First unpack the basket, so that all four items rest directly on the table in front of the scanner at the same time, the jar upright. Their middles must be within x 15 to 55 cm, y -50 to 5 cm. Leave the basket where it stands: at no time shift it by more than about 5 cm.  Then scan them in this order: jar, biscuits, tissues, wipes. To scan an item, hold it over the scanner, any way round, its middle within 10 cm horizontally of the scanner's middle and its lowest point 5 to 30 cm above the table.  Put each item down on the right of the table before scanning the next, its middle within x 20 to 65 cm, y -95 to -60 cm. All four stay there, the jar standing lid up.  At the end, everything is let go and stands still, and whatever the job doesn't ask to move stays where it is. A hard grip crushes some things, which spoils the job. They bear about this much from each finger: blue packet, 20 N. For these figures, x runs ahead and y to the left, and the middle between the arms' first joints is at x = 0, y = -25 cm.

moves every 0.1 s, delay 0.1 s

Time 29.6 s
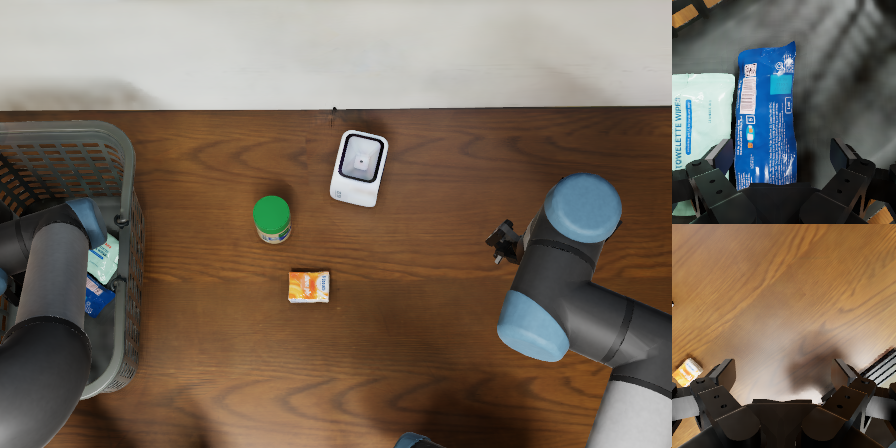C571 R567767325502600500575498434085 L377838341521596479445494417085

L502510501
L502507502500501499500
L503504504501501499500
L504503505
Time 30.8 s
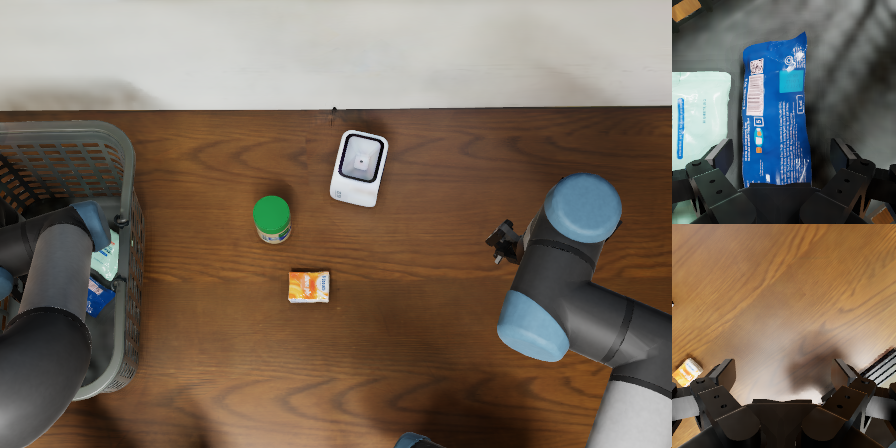C571 R567767325502600500575498434085 L379842343523595481445496417085

L501499503
L501499502
hold
hold
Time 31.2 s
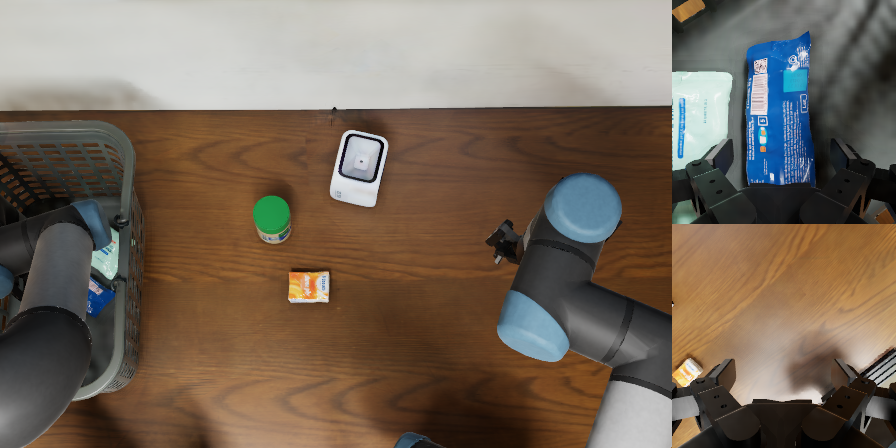C571 R567767325502600500575498434085 L379841344523595481444497417085

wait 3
L499498500501500500500
L499497499
L499496499501500500490
L500495499501500500490
L500497499501500500481
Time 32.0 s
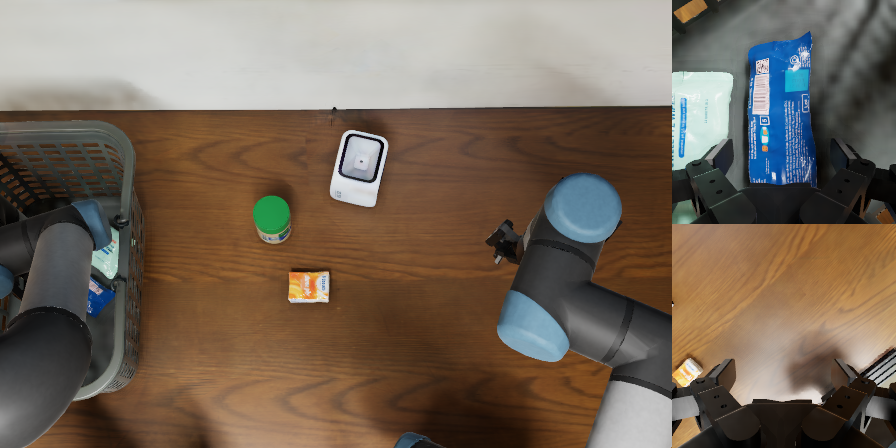C571 R567767325502600500575498434085 L379841344523596482444497417085

L500498499501500500481
L500501498500500500490
L500503498500500500491
L499504498
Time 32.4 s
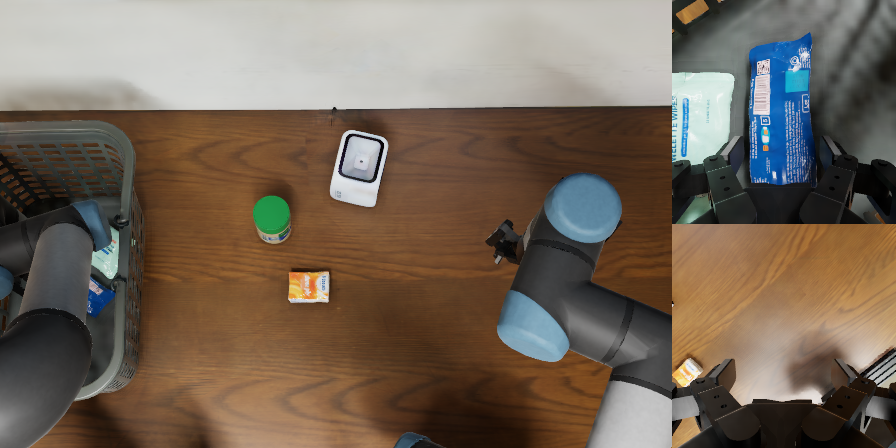C571 R567767325502600500575498434085 L379841344523596482444498417066

L499505499
L499505499
L500504499
L500503498500500500488
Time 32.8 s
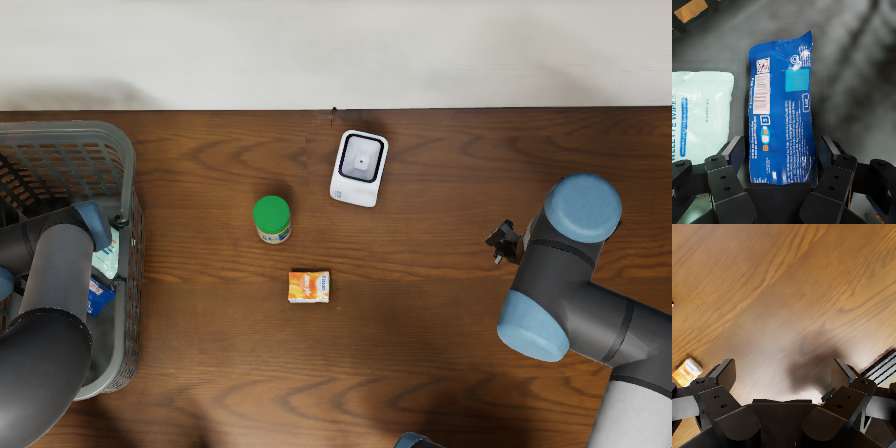C571 R567767325502600500575498434085 L379841344523596482444498417066

L500503498500500500488
L500503498500500500488
L500502498
L500502498
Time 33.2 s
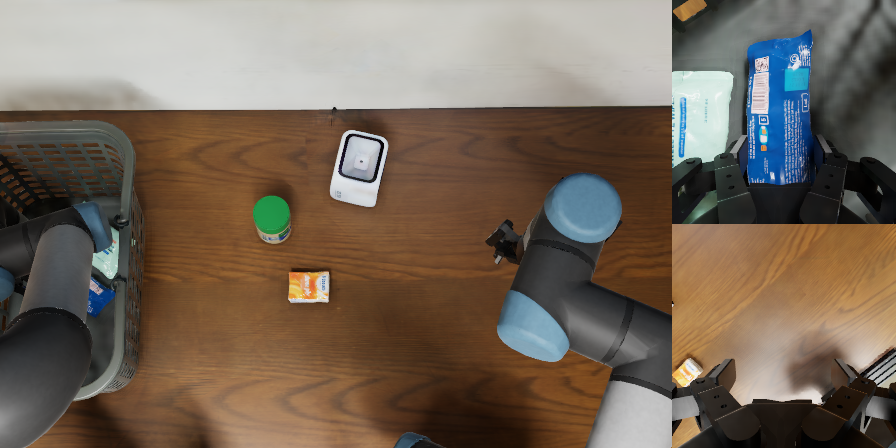C571 R567767325502600500575498434085 L379841344523596483444498417054

L500501498
L500501498
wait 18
L500501498499500500505
L500501498499500500505
L500501498499500500505
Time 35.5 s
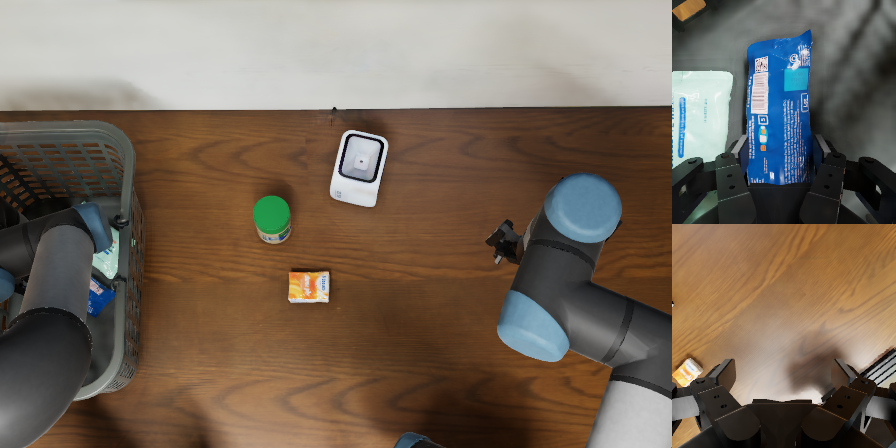C571 R567767325502600500575498434085 L379842344523596483444498417054

L500501498499500500505
L500501499499500500496
L500501499499500500495
L500501500500500500495
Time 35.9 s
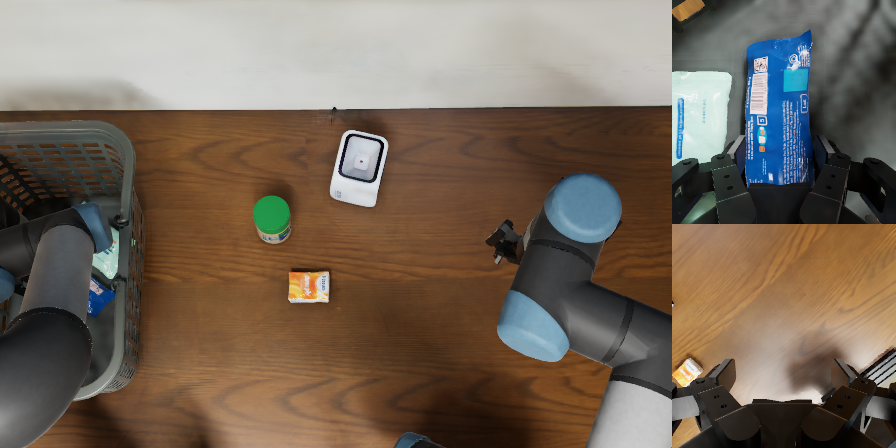C571 R567767325502600500575498434085 L379842344523596482444498417059

hold
hold
hold
hold
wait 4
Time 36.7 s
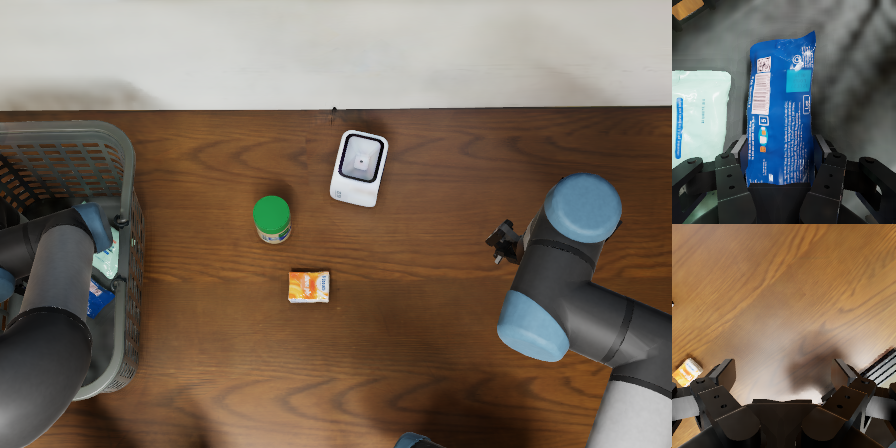C571 R567767325502600500575498434085 L379842344523596483444498417054

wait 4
L500499499499500500505
L500499499499500500505
L500499499499500500505
L500500500500500500505
L499500501500500500495
